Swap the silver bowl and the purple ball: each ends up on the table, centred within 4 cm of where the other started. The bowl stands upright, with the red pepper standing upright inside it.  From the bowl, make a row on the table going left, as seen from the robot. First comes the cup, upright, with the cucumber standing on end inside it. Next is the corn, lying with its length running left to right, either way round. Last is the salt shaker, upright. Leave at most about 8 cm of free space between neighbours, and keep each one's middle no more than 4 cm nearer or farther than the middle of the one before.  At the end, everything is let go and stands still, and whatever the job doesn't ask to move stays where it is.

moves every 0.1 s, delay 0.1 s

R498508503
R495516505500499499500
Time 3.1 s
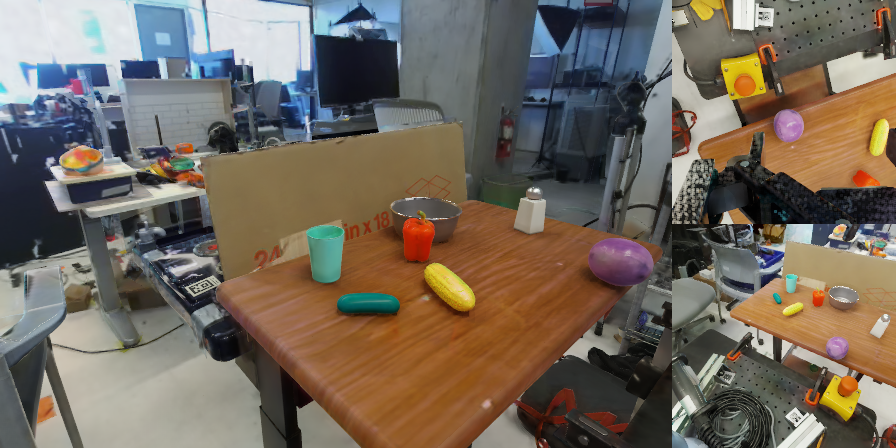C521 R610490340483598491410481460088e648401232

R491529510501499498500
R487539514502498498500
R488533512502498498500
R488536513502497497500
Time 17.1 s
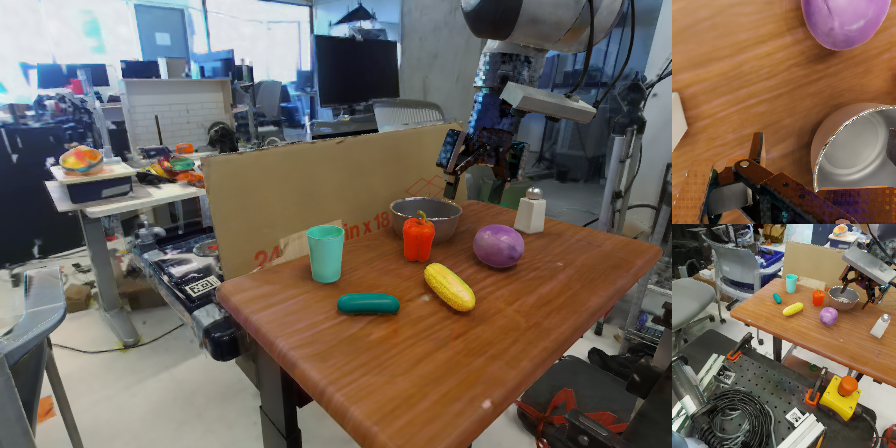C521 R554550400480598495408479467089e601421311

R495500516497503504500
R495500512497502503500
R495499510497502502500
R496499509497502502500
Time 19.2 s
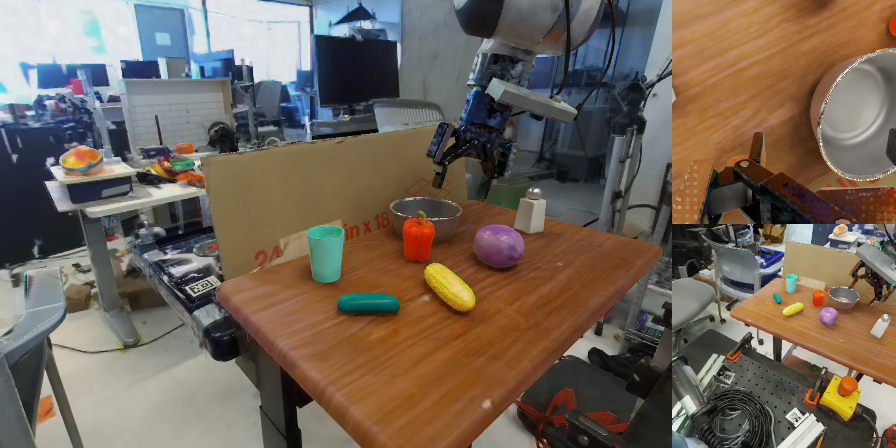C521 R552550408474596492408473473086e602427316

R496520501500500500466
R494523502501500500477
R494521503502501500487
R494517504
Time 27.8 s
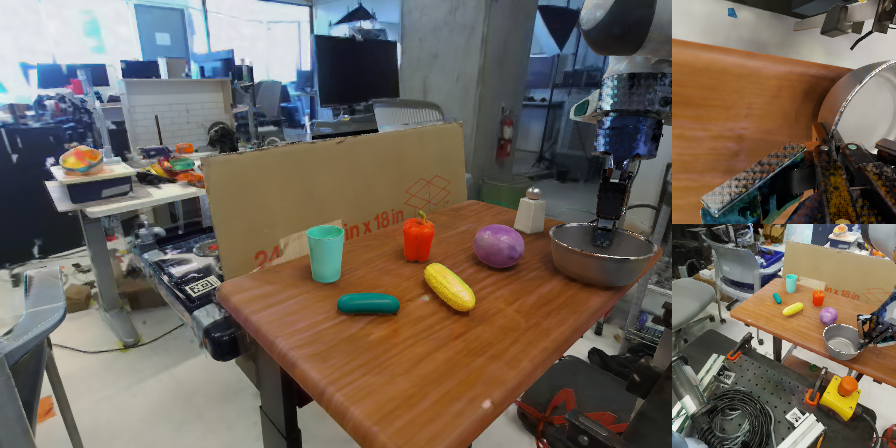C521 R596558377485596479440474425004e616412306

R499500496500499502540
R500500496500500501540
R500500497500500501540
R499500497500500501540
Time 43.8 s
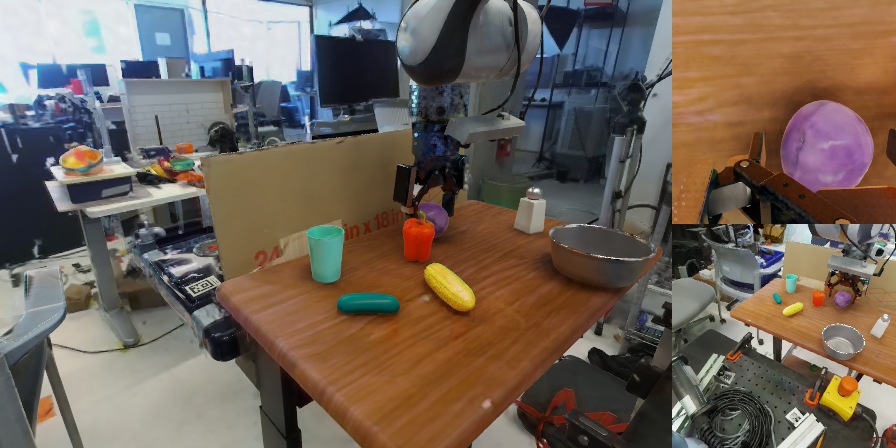C521 R539560402500600500421500439088e589432313

R500485500
R500474498
R500464496
R499457491
R498454486
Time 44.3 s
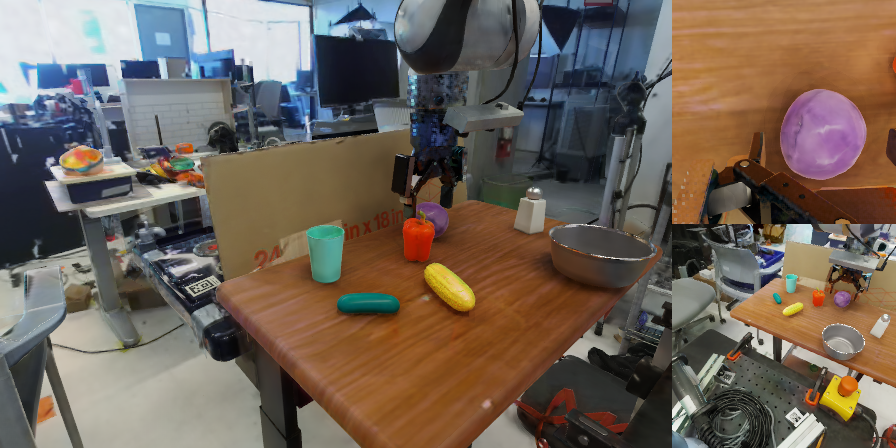C521 R539555403500600500421499439088e590430312

R496459477
R494466469
R493478461
R493488457
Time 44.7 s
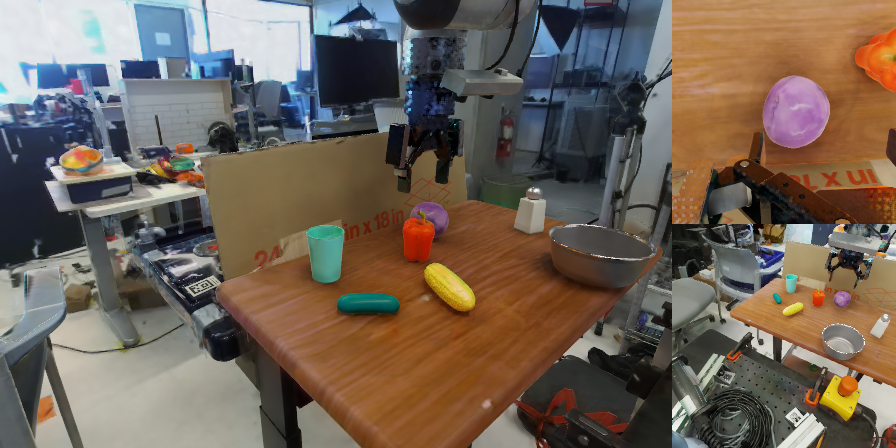C521 R534544398498600499422498437088e591425308

R498494464501503499500
R500497468501503499500
R501498473502503499500
R500497476503503499500
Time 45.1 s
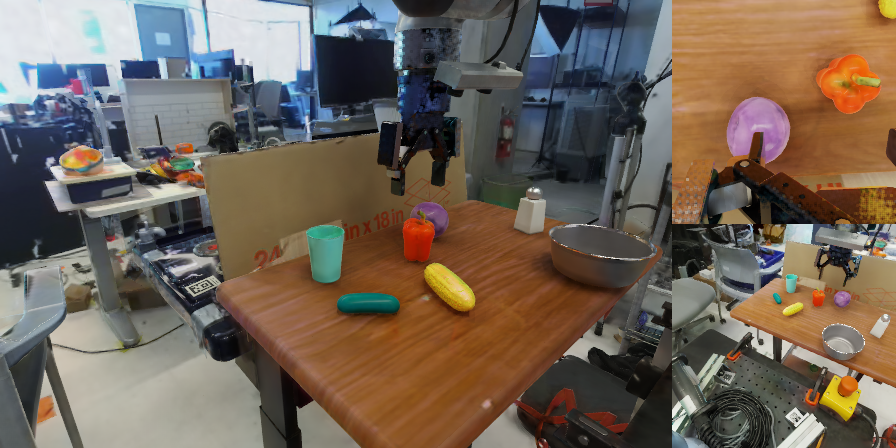C521 R532543390499600497422498437088e590422304

R500497479503503500500
R500496481504503500500
R501496483504502500500
R502496484504502500500
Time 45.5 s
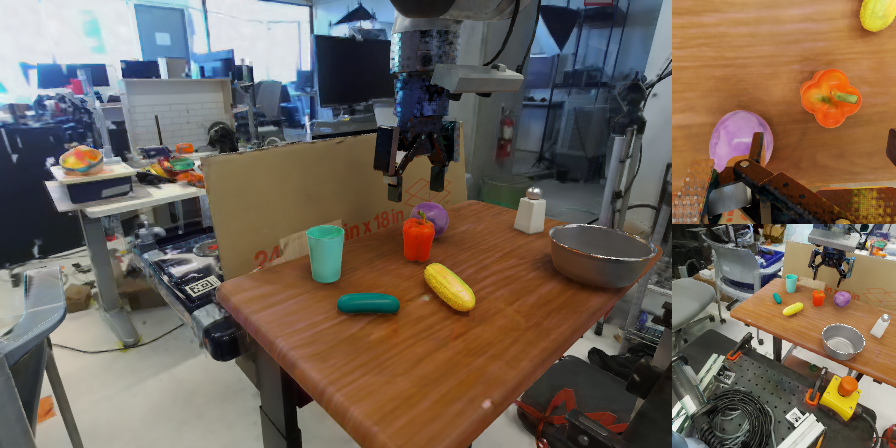C521 R530544385500600497422498438088e590420302

R502496484503502500500
R502495485503502500500
R502495486503503500500
R502495489503503500500
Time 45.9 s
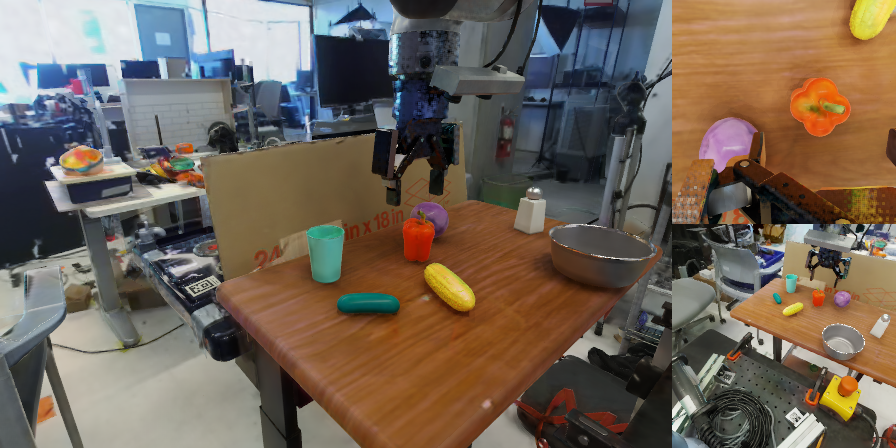C521 R529545383500600497422498438088e590419301

R503495491504502500500
R504495492504502500500
R504494493503502500500
R504494493503502500500
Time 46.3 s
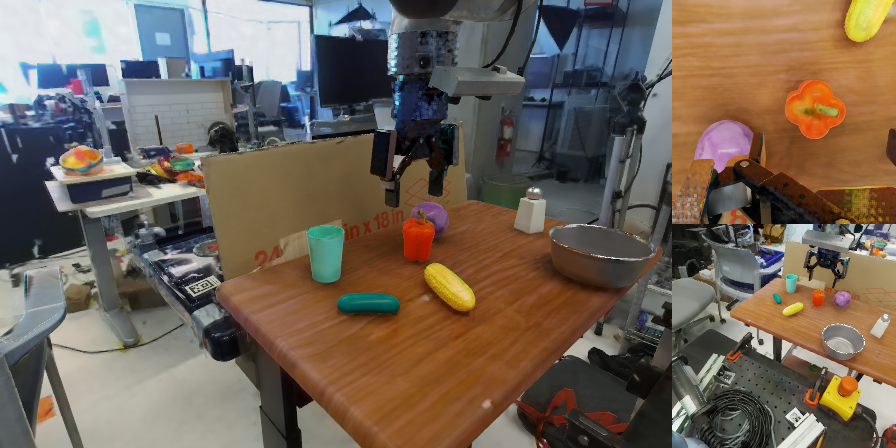C521 R529545382500600497422498438088e590419301

R504494493503502500500
R505495493503502499500
R504498492
R503500494
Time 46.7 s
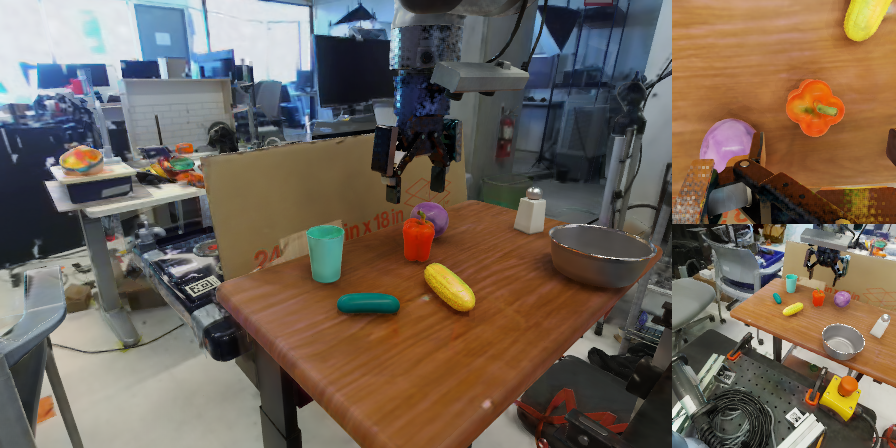C521 R529543381500600500420500439088e591417299

R502502497
R501503500
R500502502
R499501503
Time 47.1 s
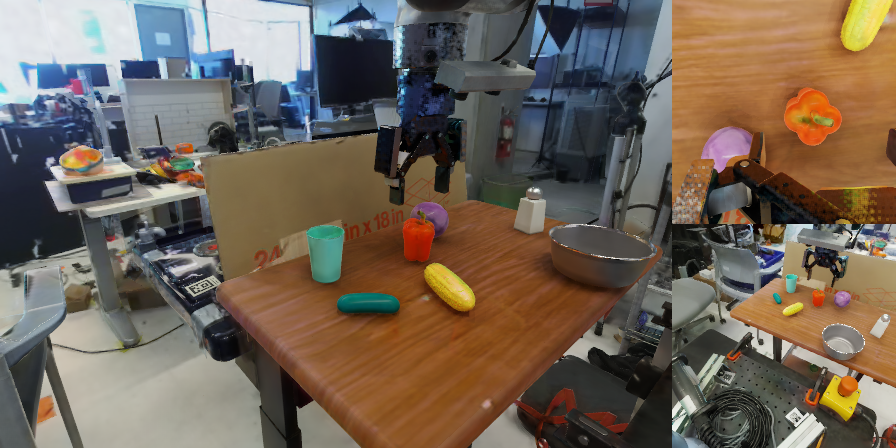C521 R530543380500600500420500440088e591416298

R499501503
R499501503
R499501503
R499501503
R499501503
R499501503
R499501503
R499501503
R499501502
R499502501
R499502501
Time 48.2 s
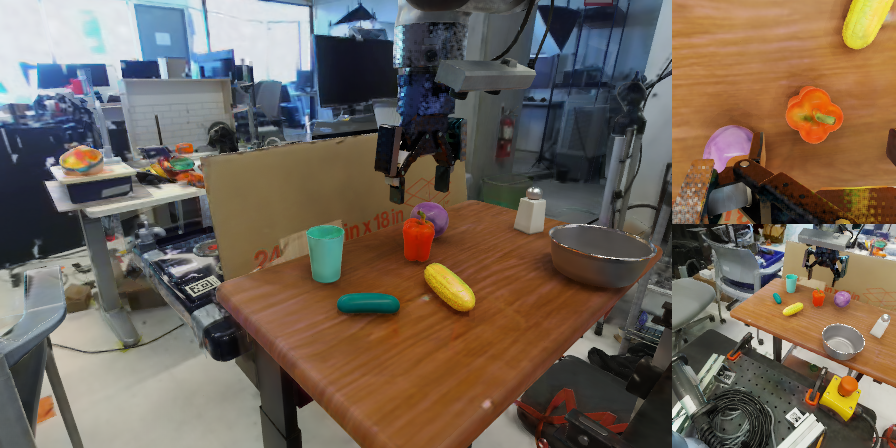C521 R530543381500600501420500440088e591416299

R499502500
hold
hold
hold
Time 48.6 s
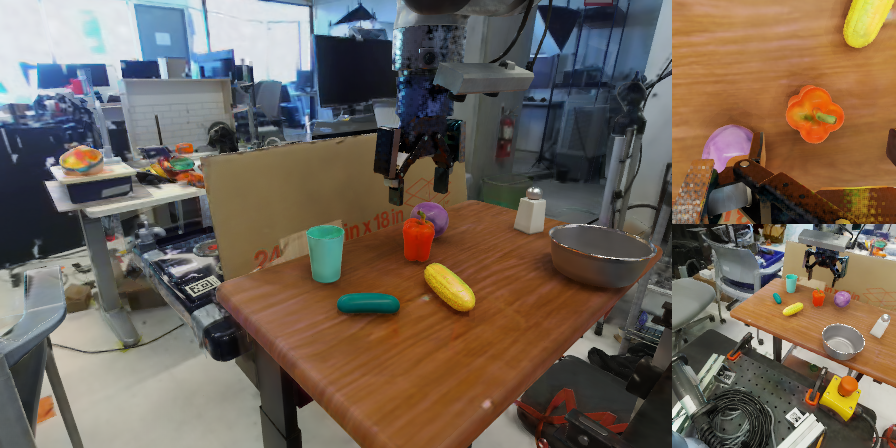C521 R530544381500600500420500440088e591417299

hold
hold
R500507501499500500489
R500515503499500500489
R500525504499500500492
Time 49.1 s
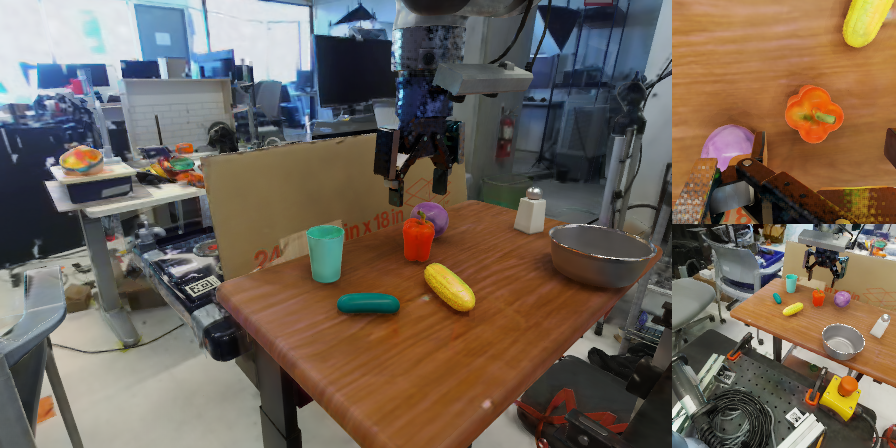C521 R530544381500600500420500440082e591417299

R500533504
R498534504
R497532503
R496525503
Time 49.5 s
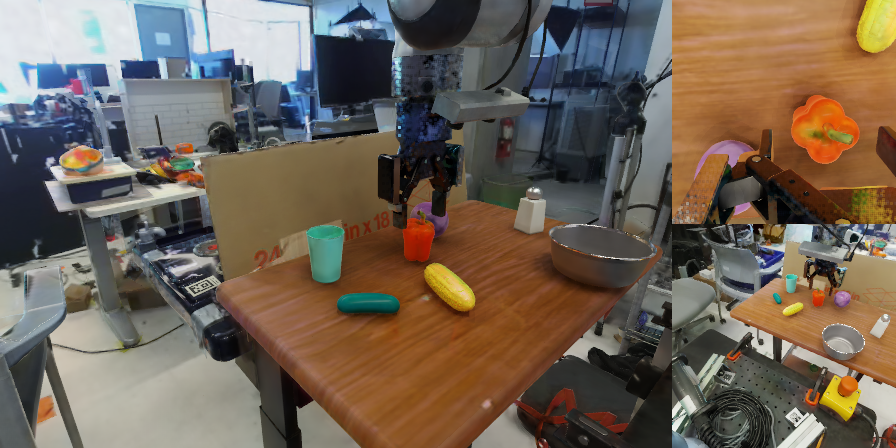C521 R531553381501600499420501440077e589421302

R496519503
R496510503501499502460
R497504503501499502460
R497500503501499502460
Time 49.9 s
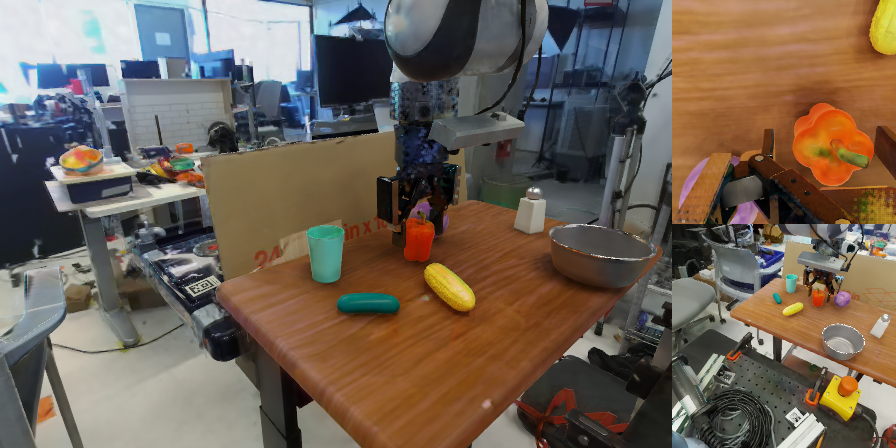C521 R530559381502600499420501440064e587424304

R497499502501499502460
R498499502501499502460
R499500500500499502460
R501492498500499501460
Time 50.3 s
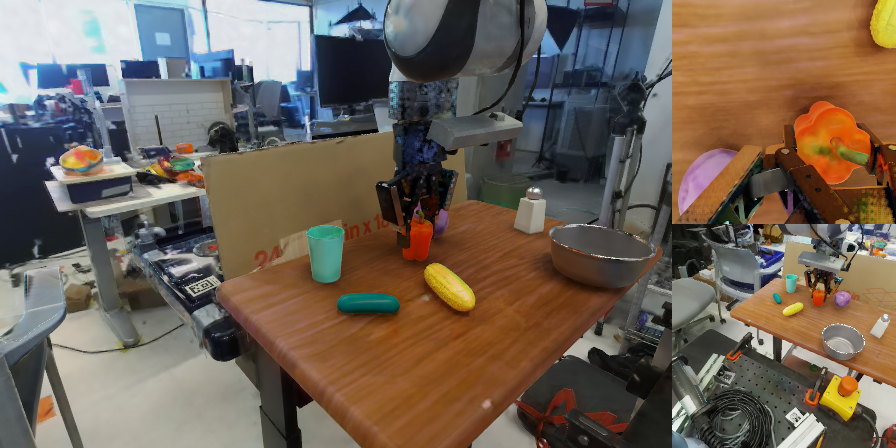C521 R530558382501600500420501439047e587424304

R502485495499500501460
R502472495
R502459495
R504463493
